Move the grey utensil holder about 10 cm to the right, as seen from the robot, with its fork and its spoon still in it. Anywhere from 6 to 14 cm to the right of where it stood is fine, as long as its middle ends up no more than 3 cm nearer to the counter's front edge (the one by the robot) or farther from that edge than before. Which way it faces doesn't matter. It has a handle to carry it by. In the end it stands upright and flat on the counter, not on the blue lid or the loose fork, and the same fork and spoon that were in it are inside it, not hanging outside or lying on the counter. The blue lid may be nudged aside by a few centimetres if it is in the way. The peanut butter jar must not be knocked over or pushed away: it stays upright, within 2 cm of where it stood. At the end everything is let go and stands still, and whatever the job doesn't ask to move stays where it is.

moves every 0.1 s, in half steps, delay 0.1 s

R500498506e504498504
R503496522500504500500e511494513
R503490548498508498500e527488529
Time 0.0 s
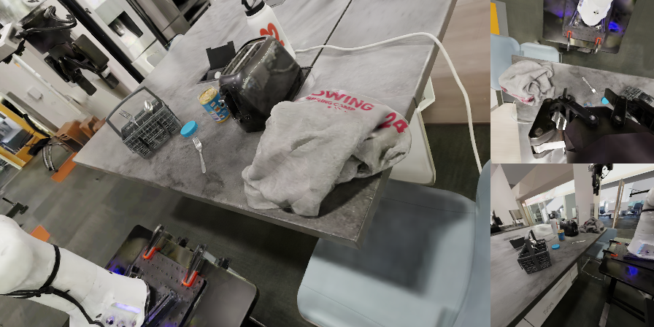C537 R395535387494600501410494543088e319470298

R504484584496514498500e543480550
R504480624496520496500e560474577
R500480660494524496500e573472604
R490484690494528496500e579474630
R475492717494532496500e580480652
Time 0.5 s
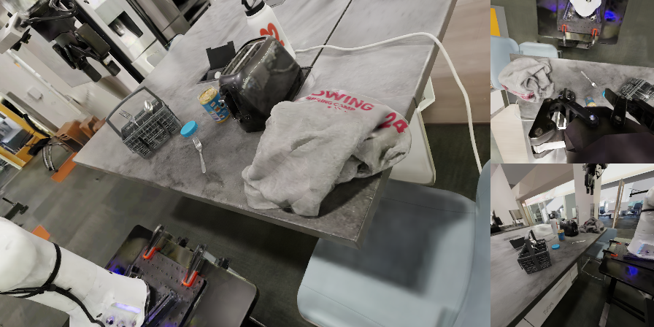C537 R394533403497600501414497551088e325468306

R456502738494534496500e575490672
R433516753496536496500e564504688
R408530760496536496500e552520699
R432524691498528498500e534520650
R414532690500528500500e524534651
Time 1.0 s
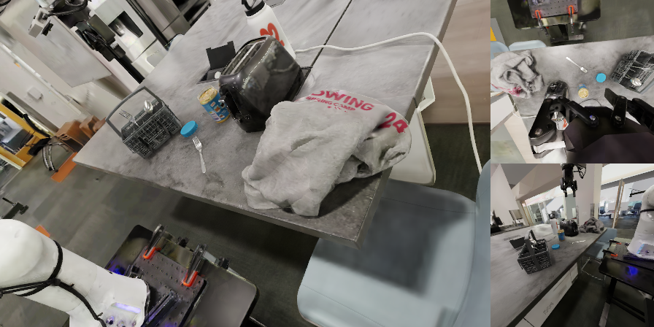C537 R381536443501600499426502567088e335466331

R396542691502530500500e512546653
R357554707502532500500e497560666
R384544660502524498500e491552632
R368556655500524498500e481564633
R362564647502526500500e473572629
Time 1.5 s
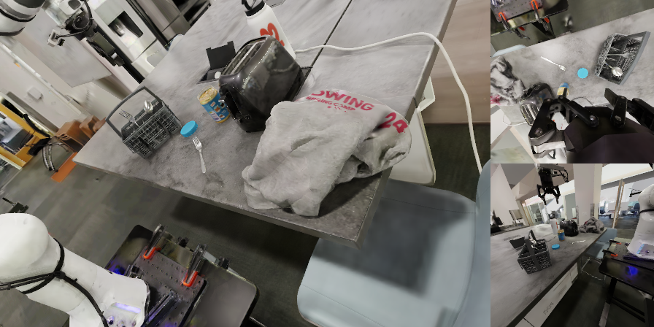C537 R357545473501600499437502577088e335473356

R342570646504530500500e463582630
R327580639504528502500e456590624
R330580619502526502500e452590612
R353570598502522504500e455586594
R386554576502518504500e464572574
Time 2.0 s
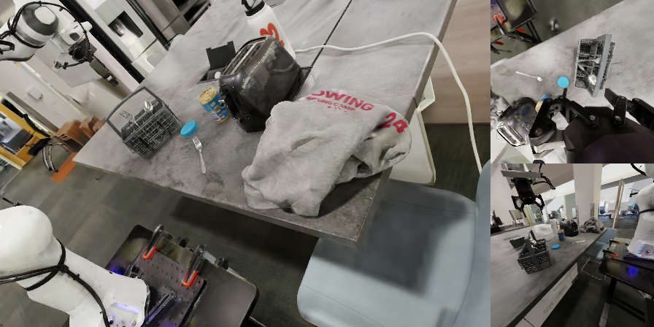C537 R327560494502600499449502586088e329484374

R427532556504514504500e477554551
R464510538504510502500e488534531
R487496525502508502500
R495490518502506502500
R497490514
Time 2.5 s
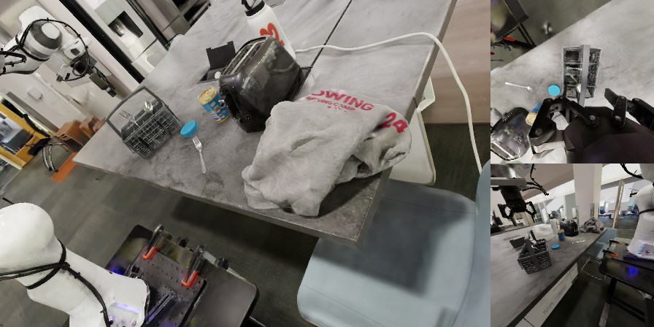C537 R315567501501600500454501589088e324492382

R498494508
R498496506
R498498504
hold
hold
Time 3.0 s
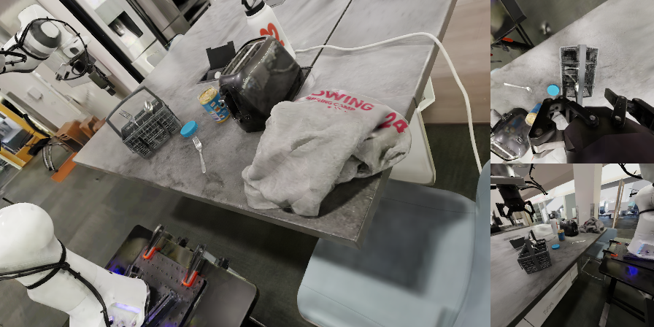C537 R315566502501600501455500589088e324493382

hold
hold
hold
hold
hold
R500518496500500500464
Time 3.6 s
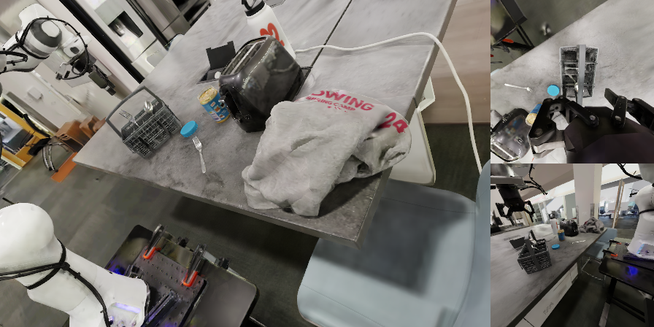C537 R315566503500600500455500589088e324493383

R502536494500500500464
R502552492500502500467
R502558494502502500477
R502554498504502500487
R500544498
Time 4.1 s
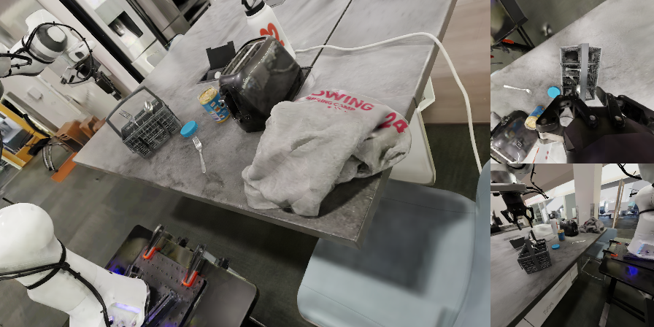C537 R315572502500600498456502590053e324494384

R500536498
R500528498
R500522498
R500516498504500500460
R500510500504500500460
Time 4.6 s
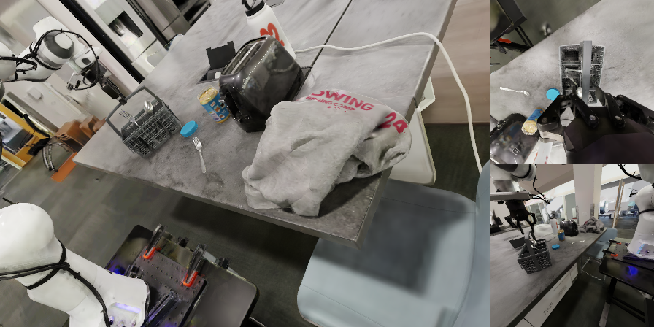C537 R315577502500600498456502590049e324494384

R500506500504500500460
R500506500504500500462
R500506500504500500472
R500506500504500500481
R500506500504500500483
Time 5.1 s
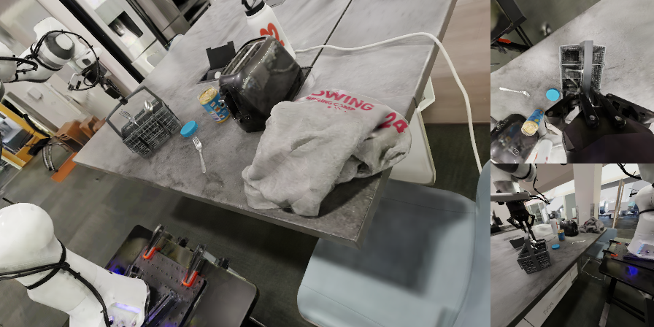C537 R315578502500600498456502590017e324494384

R500506498504500500483
R500504498502500500483
R500504496
R500504496
R500504496
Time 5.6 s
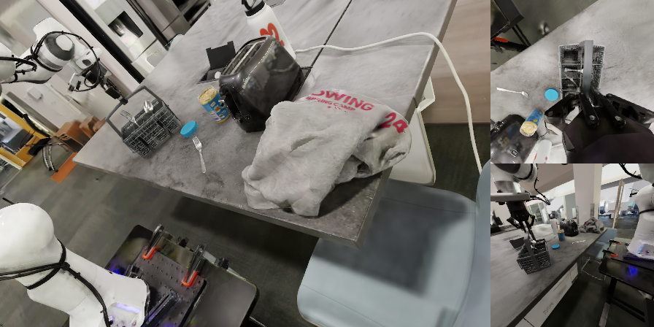C537 R315578502500600501456499590017e324493383

R500504496
R500494496
R500484496
R500484496
R500484496
R500486496
R500486496
R500486496
R500486496
R500486496
R500486500
R500486502
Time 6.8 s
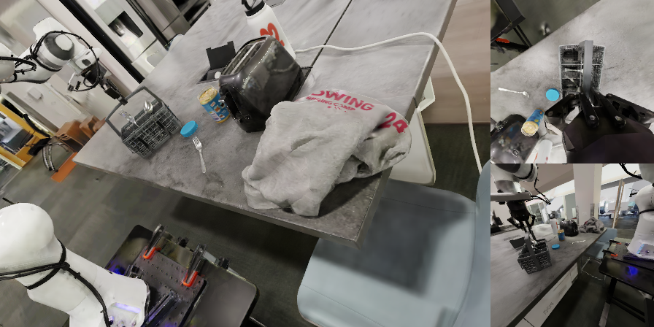C537 R315577501500600499456501590017e324493383

R500488506
R500490508
R500494506
R500496504
hold
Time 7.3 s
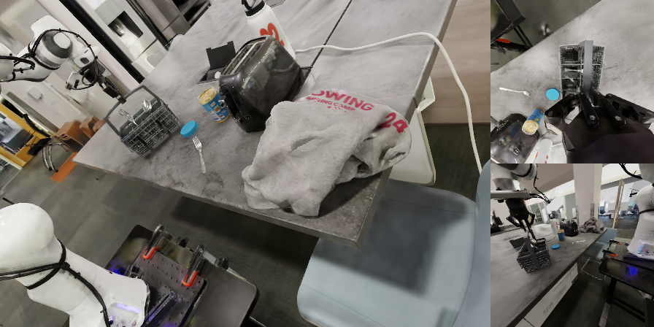C537 R315576501500600500456500590017e324493383

hold
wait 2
R510500493500486500490
R523500485500470500490
R533500478500458500490
R542500470500450500490
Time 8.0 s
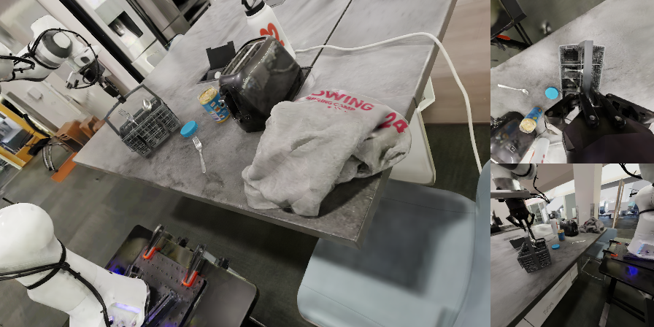C537 R316576501500600500451500587017e325493382

R546500466500448500490
R544500464502446500490
R542500466504446500490
R538502466504444500490
R538502466504446500490
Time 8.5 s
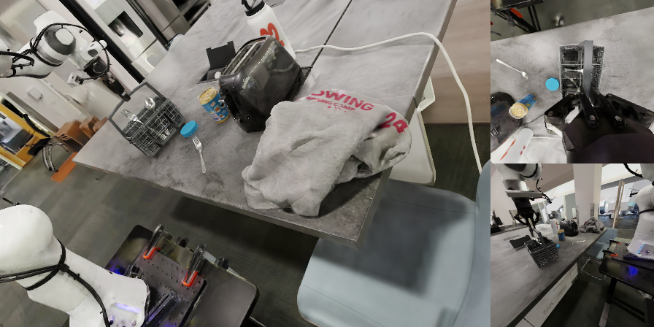C537 R323575497500600498428501569017e328489379

R536502468504452500490
R527502475504464500490
R523502477504476500490
R521504481506484500490
R519504483506490500490
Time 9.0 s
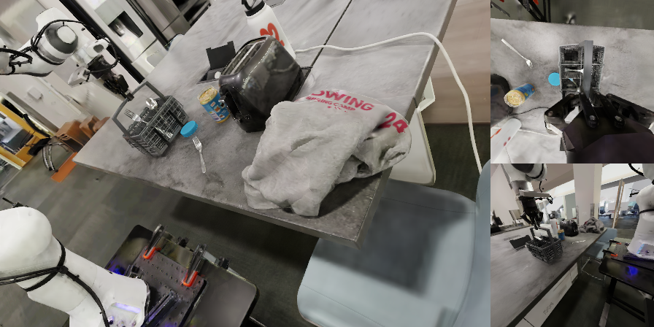C537 R329575493500600498415501553017e330486376

R519504483506492500490
R513508487504492500490
R509514490504492500490
R504518494504494500490
R502516498506494500490
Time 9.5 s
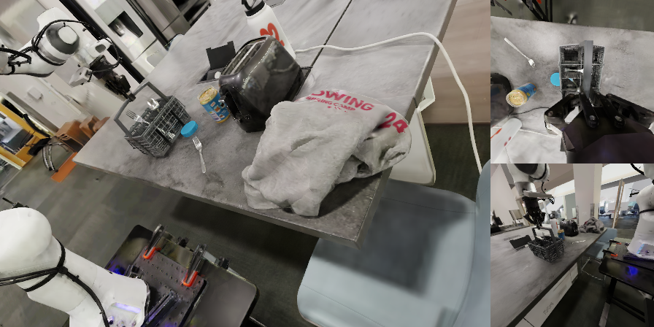C537 R331576491500600497414501551017e331484374

R504512498506494500490
R504506500506494500490
R504504498504494500490
R504504498504494500490
R504504498504494500490
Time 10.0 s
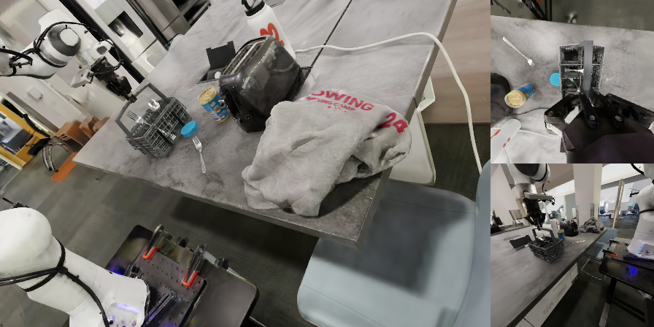C537 R331577491500600498414501551017e331484374

R504504498504494500490
R502502498
hold
hold
hold
